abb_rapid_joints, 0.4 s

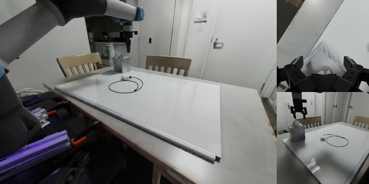R joints -172 -33 33 -91 -90 61, 822 253 181, 0 0 -100, -80 -60 0, 85. Camera 38 -443 296, 72 54 -44, 60 -80 -1
MoveAbsJ [-171.9,-32.9,33.4,-90.5,-89.8,60.9], vmax, fine, tool0;
g_MoveTo 85.0;

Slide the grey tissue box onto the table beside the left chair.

MoveAbsJ [-172.3,-31.8,34.7,-92.9,-89.8,59.2], vmax, fine, tool0;
